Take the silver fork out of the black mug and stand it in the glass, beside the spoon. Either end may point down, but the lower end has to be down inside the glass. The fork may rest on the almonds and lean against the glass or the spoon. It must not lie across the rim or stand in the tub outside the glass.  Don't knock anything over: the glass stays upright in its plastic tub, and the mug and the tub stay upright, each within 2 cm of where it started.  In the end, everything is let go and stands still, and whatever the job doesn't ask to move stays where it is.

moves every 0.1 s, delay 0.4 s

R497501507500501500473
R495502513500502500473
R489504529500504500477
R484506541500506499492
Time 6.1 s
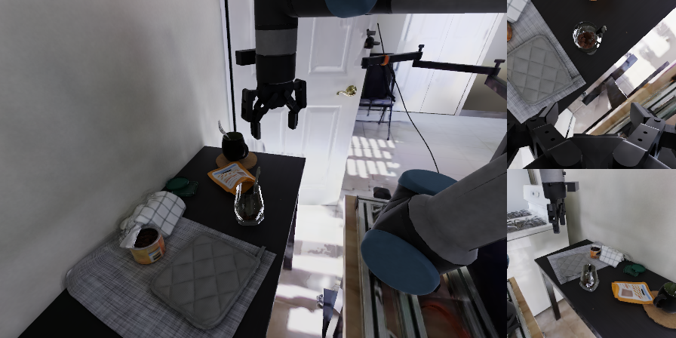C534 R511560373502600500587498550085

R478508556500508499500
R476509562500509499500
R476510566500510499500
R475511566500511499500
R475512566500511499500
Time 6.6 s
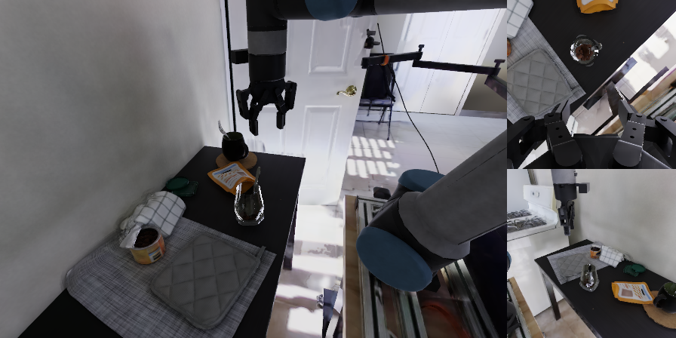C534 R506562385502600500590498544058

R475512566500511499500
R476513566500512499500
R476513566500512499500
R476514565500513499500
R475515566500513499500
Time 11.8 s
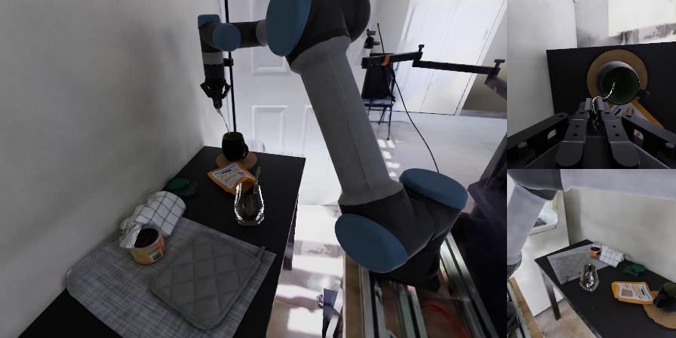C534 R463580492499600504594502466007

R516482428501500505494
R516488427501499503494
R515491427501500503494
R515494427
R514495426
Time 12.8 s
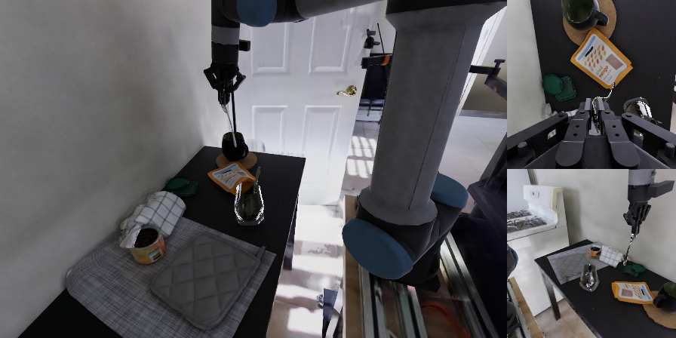C534 R477561435489599505593512466007

R509505449
R505505467
R504505477
R501503490
R501500495
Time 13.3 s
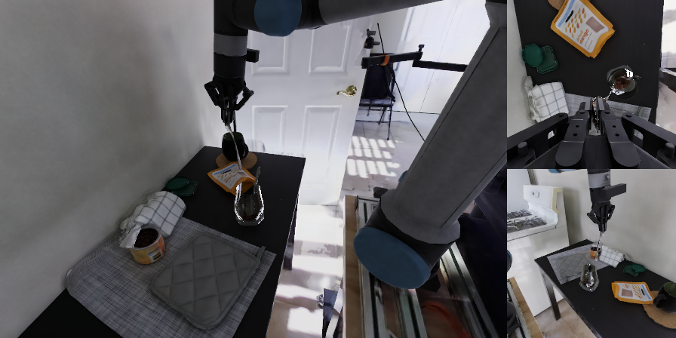C534 R482564404489599505593512466007

R500498500
hold
hold
hold
hold
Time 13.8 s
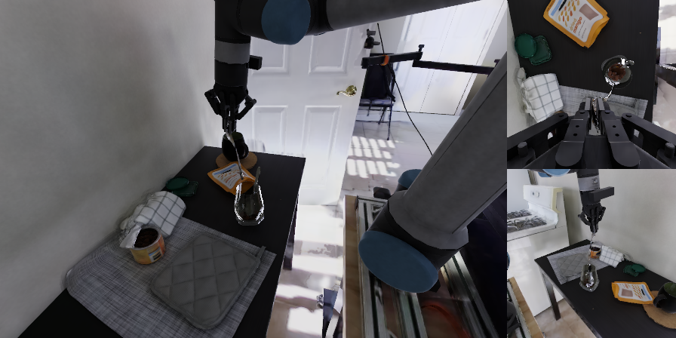C534 R483566397489599505593512466007

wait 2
R503506500
R506513500
R505529500499500499494
R502540500498500498494
R498549499498500497494
R496550499498500496494
R495547498498500496494
R496543498498500496494
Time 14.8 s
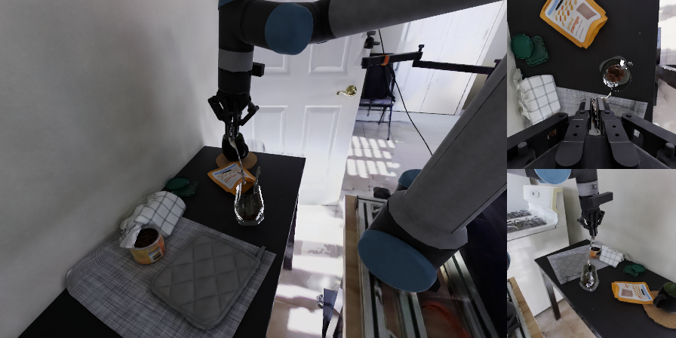C534 R485572396489599505593512466007

R498535497
R499530498
R500521498
R500516499
R500508499
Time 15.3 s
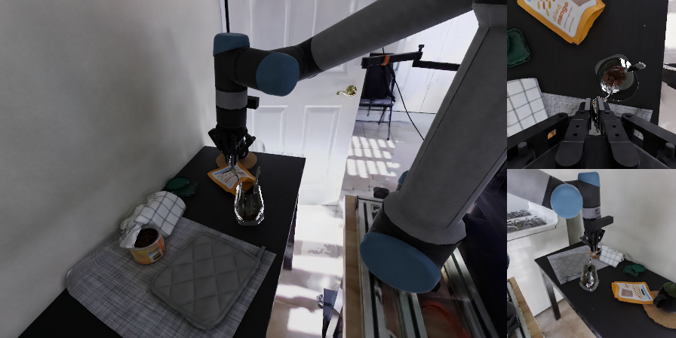C534 R483592396494600502594506466007

R500505499
R500502499
R500502499
hold
hold
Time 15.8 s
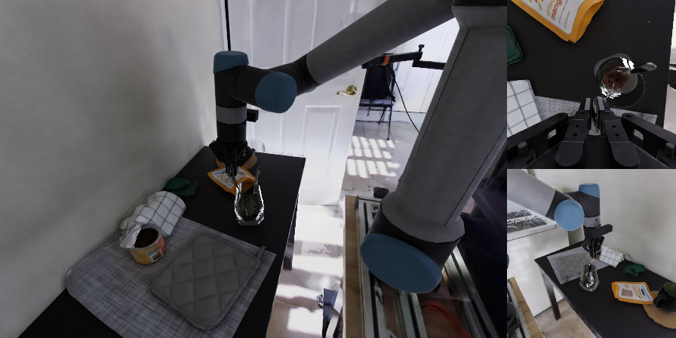C534 R483600395494600502594506466007

R500501500499500499540
R499501500499500499540
R499501501500500499540
R498500501500500500540
R498495501500500500527
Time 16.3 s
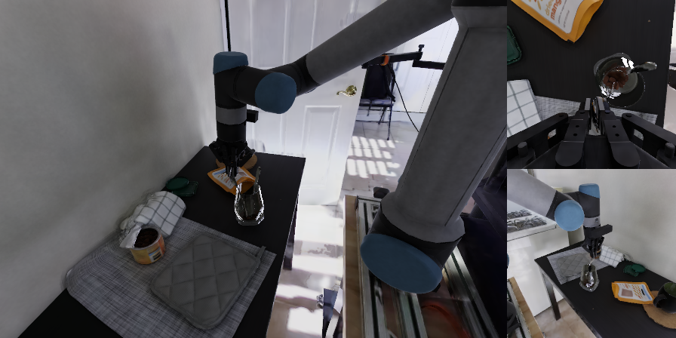C534 R483600395495600502594506466007

R498490501500500500515
R497478501
R496468502
R495463502
R496464502
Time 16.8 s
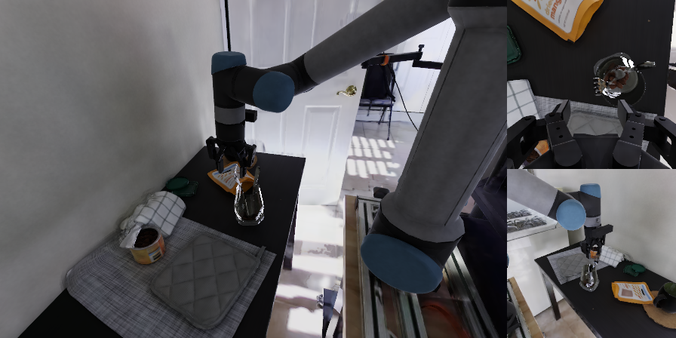C534 R483600395496600501594505466057

R497472501
R498479501
R499490501
R500494501
R500497500
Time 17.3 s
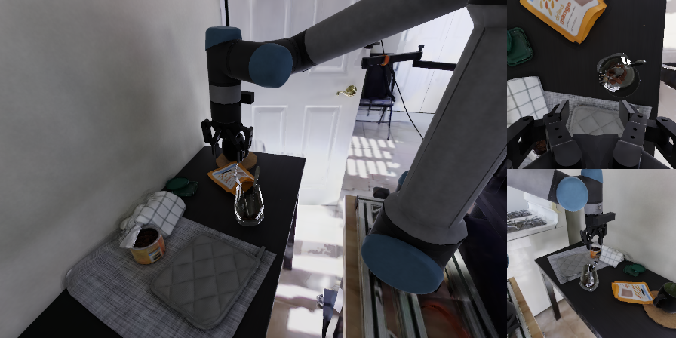C534 R481588396496600501594504466060

R500497500
R500498500
R500498500
hold
hold
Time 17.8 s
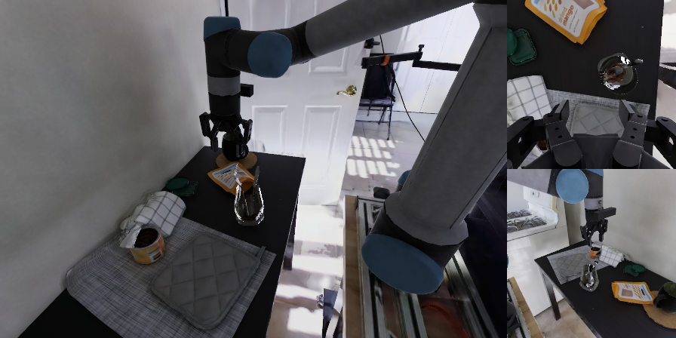C534 R481583396496600502594504466060

hold
hold
hold
hold
hold
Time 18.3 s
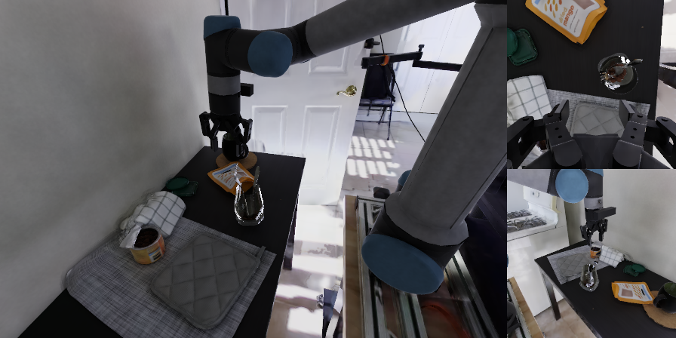C534 R481583396496600502594505466060

hold
hold
hold
hold
hold
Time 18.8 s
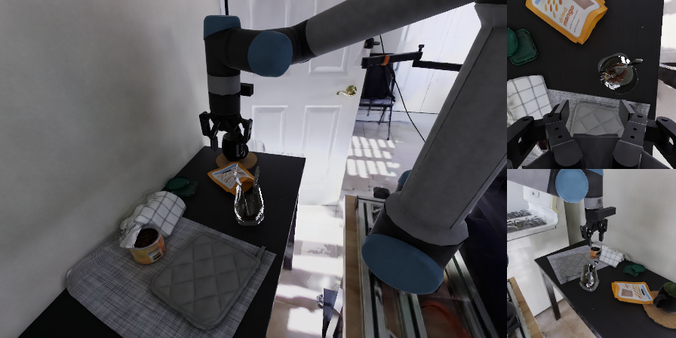C534 R481583396496600502594505466060

done
